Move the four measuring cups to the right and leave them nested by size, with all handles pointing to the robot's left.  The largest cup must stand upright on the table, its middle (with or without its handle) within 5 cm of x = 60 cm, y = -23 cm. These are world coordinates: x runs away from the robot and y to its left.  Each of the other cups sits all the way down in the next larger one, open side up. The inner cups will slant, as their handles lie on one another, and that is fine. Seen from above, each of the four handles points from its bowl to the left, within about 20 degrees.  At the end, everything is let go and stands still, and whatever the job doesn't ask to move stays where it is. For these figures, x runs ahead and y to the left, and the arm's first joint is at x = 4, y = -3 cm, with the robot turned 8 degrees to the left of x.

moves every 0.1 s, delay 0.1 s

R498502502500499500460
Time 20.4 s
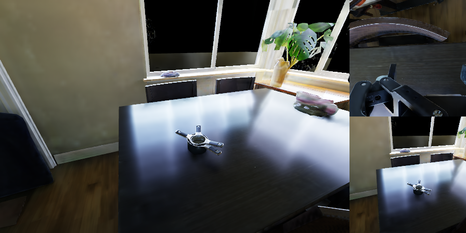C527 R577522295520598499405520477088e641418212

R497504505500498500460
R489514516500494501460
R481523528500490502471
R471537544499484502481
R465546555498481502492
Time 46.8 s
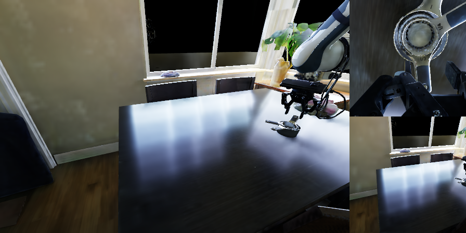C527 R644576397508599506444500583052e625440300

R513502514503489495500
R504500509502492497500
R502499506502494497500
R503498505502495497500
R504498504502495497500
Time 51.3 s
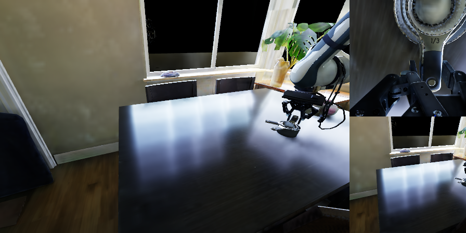C527 R652587403512599510437500578034e628450308

R500500499500500500472
R500500499500500500473
R500500499500500500473
hold
R500497497
R499495495499500500490
R497483492498500500490
R496472489497500500490
R495461489
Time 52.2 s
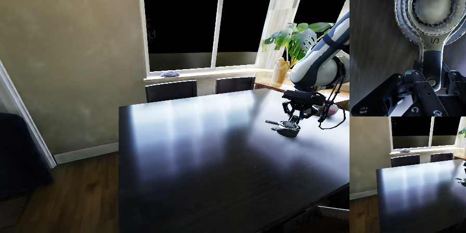C527 R652587403512599509437501578028e628449307

R494453489
R494458492499497499490
R495467493500494498490
R491478502502479497490
R487486510503464496490
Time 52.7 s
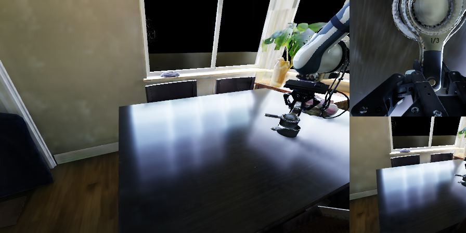C527 R649576403510599509436500576028e628444303

R476490516504445497490
R468491520506433498490
R462490516507425498490
R460488510508421498490
R460487499508419499490
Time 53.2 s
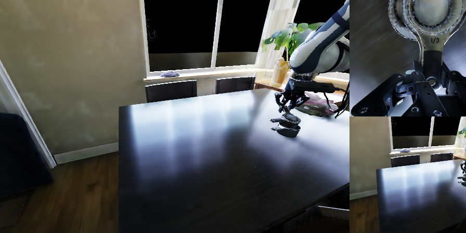C527 R637575409501599516402498518028e633443303

R460487489508418500490
R465488477508417500490
R469489468508417501490
R478490463506424500490
R485492462505432500490
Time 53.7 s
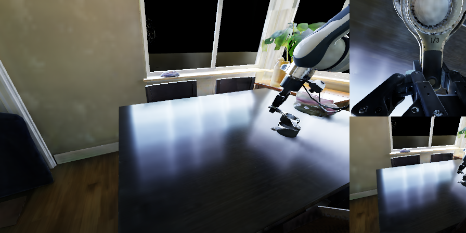C527 R621573405480597515431496428028e646443301

R493494471504451499490
R498496479503466499490
R500499487502480498490
R501500491502488498490
R501500494502492498490
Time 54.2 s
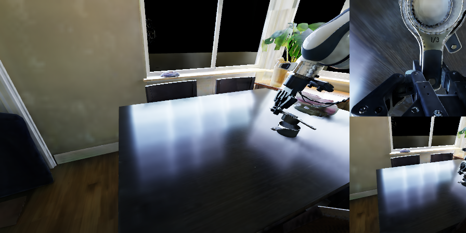C527 R617571397472596506473498404028e654441298

R502500495501494498490
R503500496501495497490
R503500496501495497490
R502500496501496498490
R502499497
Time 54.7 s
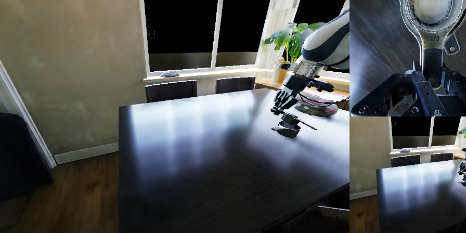C527 R617571396473596505477499403028e654441298

R502498498
R502498499
R501498500
R500498500
R500498500
hold
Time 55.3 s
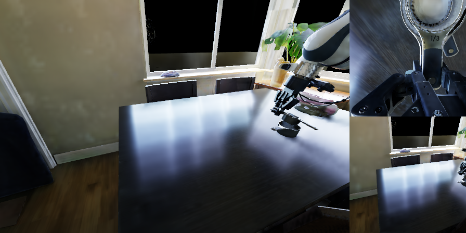C527 R617571396473596505479499402028e654441298

hold
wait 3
R499500498500497500490
R499500495500493500490
R498502485501478500490
R498503476501465500490
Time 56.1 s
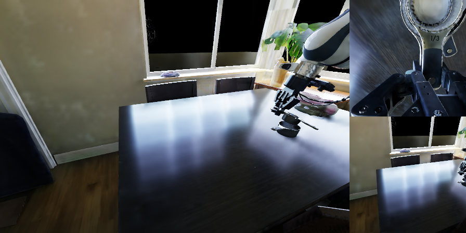C527 R617571395474596505483500401028e655441297

R501509473501461500490
R503515475501462500490
R502523484501473501490
R499530492500483502490
R497532498500491502490
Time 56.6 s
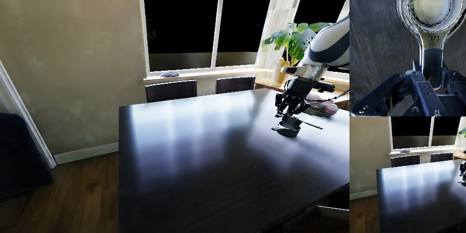C527 R618574386476597495524501403028e658441296

R496532503500496502490
R498525507
R498520510
R498513510501499501522
R498509509500499501522
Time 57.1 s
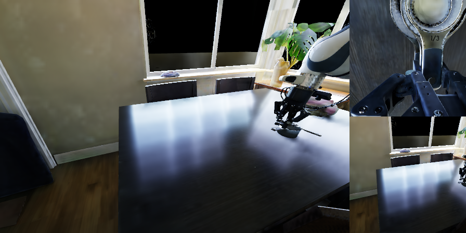C527 R618581383475597492529500404028e660444299

R498508510501499501522
R498508509500499501514
R497508508500499501505
R497509508
R498506506
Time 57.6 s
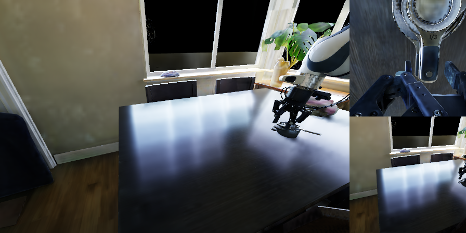C527 R618581383475597493529500404050e660445299

R499504503498500501500
R503493500
R506482499497500500500
R510472499497502499500
R513465498497504499500
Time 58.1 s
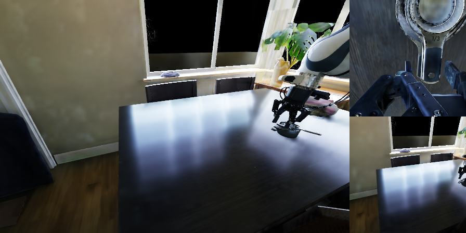C527 R619581384475597492529499404050e660445299

R521469495496516496500
R528476492495527493500
R539488489492541489500
R547497485490551486500
R551501483486557486500
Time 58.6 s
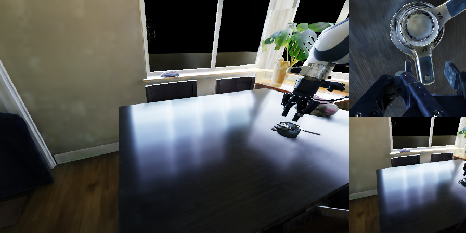C527 R629574386481598493504494400050e658440295

R550501482484561487500
R543499483483556490500
R538498487484551493500
R524497492488538496500
R513497496491526498500
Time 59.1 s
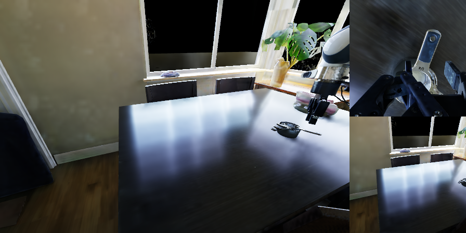C527 R648575380489598485442481421050e655439295

R502498498494516499500
R496500499496510500500
R494501500497507501500
R494502499498505501500
R495501499498505502500
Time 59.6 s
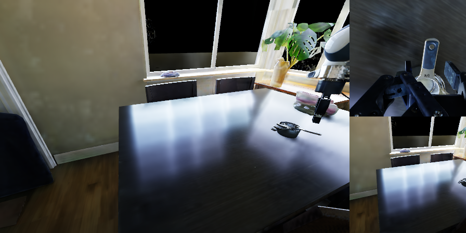C527 R652575380489598482430479431050e655439295

R495501499498505502500
R496501500498504501500
R498501501
R498501501
hold
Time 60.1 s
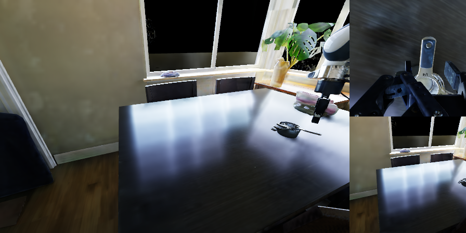C527 R651575379487597481428477435050e655439296

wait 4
R501500499
R501500498501500500500
R501499495503501500500
R500499492505502499500
R500501491507502499500
R501502491509502498500
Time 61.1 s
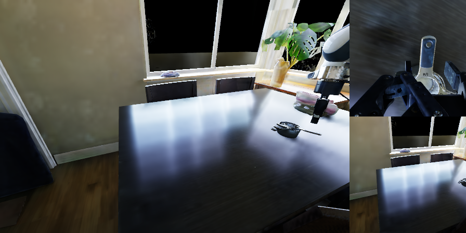C527 R650575379487597481427478435050e655439296

R501510491509502498500
R500517492508502498500
R499523492506501499500
R499528492504500499500
R499524495504500499500
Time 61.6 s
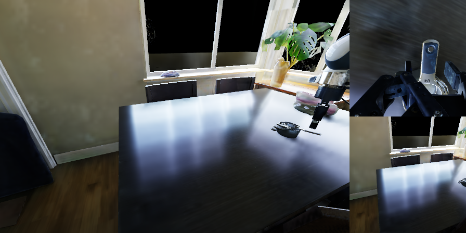C527 R650581377487598487426482436050e655439295

R499520498504500499500
R499512496502499499500
R500505493500499498500
R500501495
R501500496
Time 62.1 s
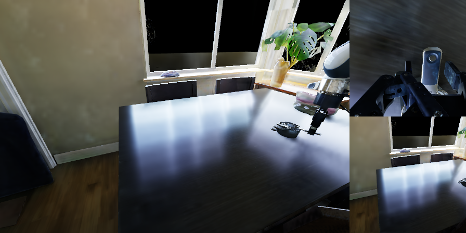C527 R649586376486598487425481436050e656441297

R501500496
R502500496
R502500496
R502500496
R502500496
R501499497
R501498499
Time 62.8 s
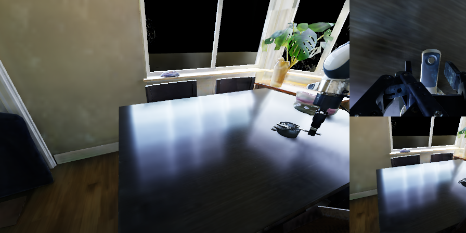C527 R649587375487598486425481436050e655441297

R501497500
R501497501
R501497500
hold
hold
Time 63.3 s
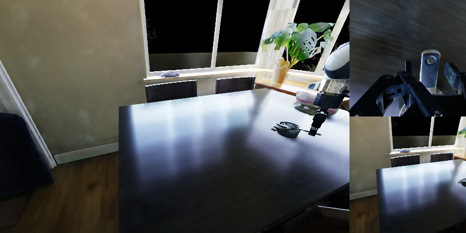C527 R649587375488598487426483436050e655441297

hold
hold
hold
hold
R499501501500500501460
R499501501500500501460
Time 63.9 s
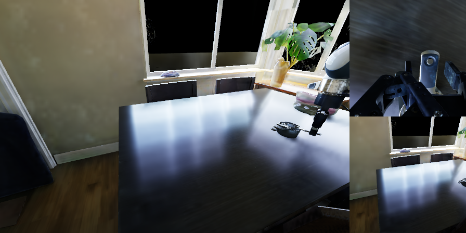C527 R649586375488599488425483435048e655440297

R499501501500500501460
R499501501500500501464
R499501501500500501474
R499501501500500501476
R499501501500500501476
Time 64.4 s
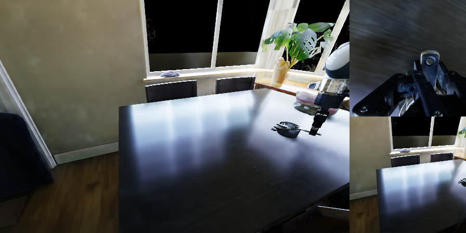C527 R649586375488599488425483436025e655440296

R499501501500500501476
R500499499
R500496498499500501490
R501487497498500501490
R502478496497500501490
R503469497497500501490
R503463498497500501490
R500466498497502501490
R497473497497505500490
R489480494495517497490
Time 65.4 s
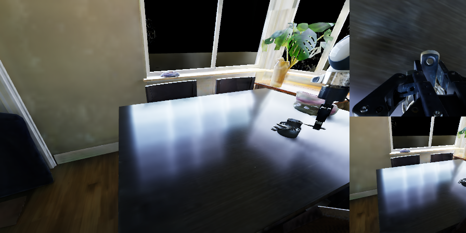C527 R651579375489599487424484437025e654437294

R482484490493530494490
R470484488488545490490
R463482486484555488490
R458479490479562489490
R458477497477566491490
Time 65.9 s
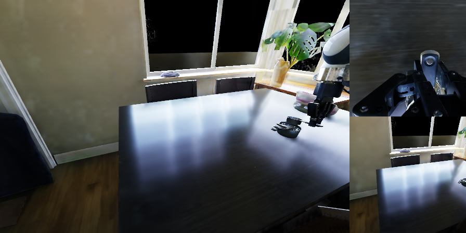C527 R644575373491598482403487479025e649435293

R462477508475567496490
R465480517474567500490
R471484526474566505490
R474489533474565509490
R481492534478558512490
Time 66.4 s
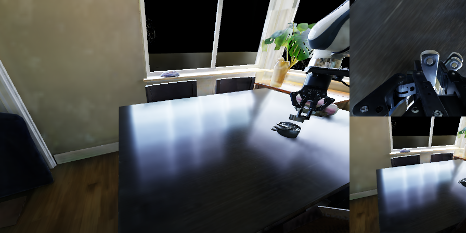C527 R631567376471591470421495561025e645437297

R485493532481551513490
R490494523486536511490
R493494515490523509490
R493494508493512506490
R492494504495506505490
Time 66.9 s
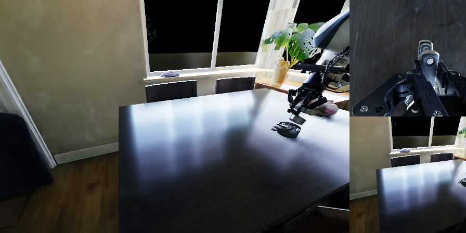C527 R628566385447582479463501593025e649443301

R492494502496503504490
R493495502496502504490
R493495501496501503490
R495496502497501503490
R497498502
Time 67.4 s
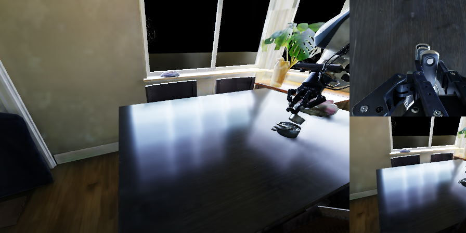C527 R627565385445580478467503594025e649444301

hold
hold
hold
hold
hold
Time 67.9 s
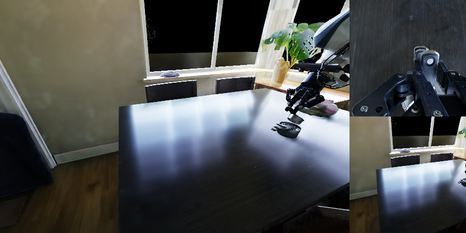C527 R626565386443579477467503594025e649445302

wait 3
R500501499
R499502500502500500490
R497508499
R495514499504500500490
R492524497505500496490
R489534497506499493490
R487536496507498490490
R487535496507498488490
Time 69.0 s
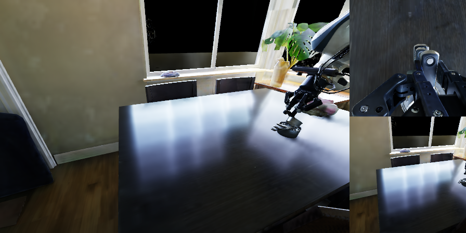C527 R624570385444581479469503595025e649445303

R492526496506498490490
R498518496504498492490
R503510495502498494490
R506506494501499495490
R506505494501499495490
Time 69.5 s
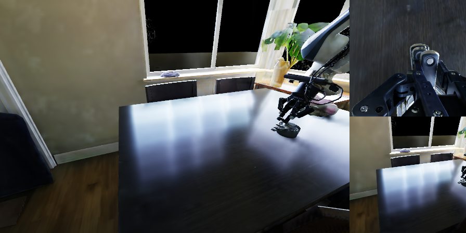C527 R620576385449584482468501595025e645446304

R505505494501498495490
R504504495501498495490
R503504495501498495490
R503504495501498495490
R503504495501498495490
R503504495501499496490
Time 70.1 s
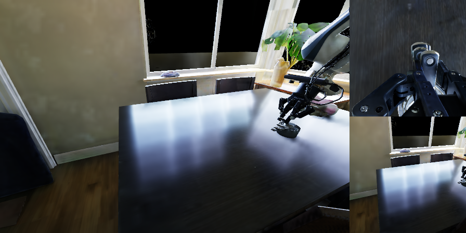C527 R621577385450585481468502595025e645446304

R503503496501499497490
R504501497
R503500498
R502499499
hold
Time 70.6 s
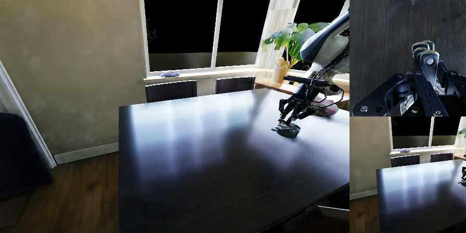C527 R622578383453586481467502594025e644445303

hold
hold
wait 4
R499499501500500500540
R499500501500500500540
R499500500500500500540
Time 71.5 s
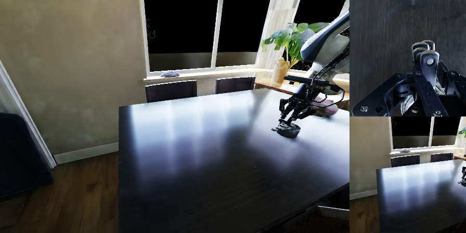C527 R622578383453586482467502594030e644445303

R499500500500500500540
R500498499499500500540
R502496497498500500535
R507487498498500500525
R511478498497500500515
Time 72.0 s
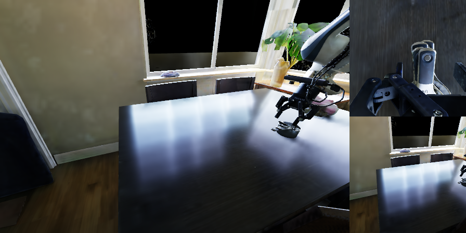C527 R622577384453587482467502594077e644444303

R518466500497500500506
R522458503497500501500
R522458506
R521462508499500502500
R515474508
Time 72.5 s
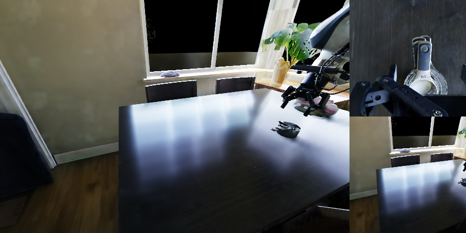C527 R628566385454587482467503595088e645440299

R509485507500500502500
R504493503
R502498501
hold
hold
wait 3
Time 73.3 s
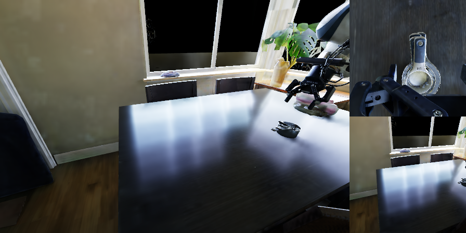C527 R631561387454587483468501595088e646439298

hold
R500501502
R499503502
R498503502
R498503501
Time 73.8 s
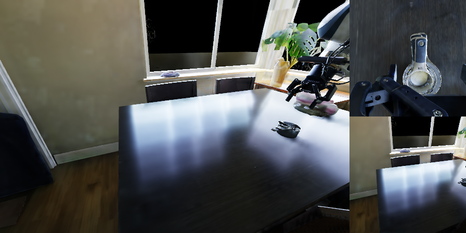C527 R632560387453586482468502595088e646439298

R498502501
hold
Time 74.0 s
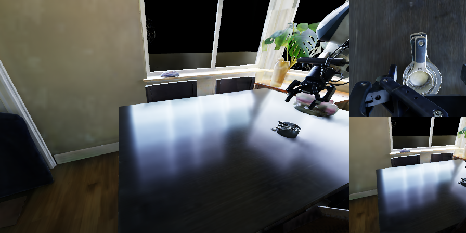C527 R631561387453586482468502595088e646440299

done
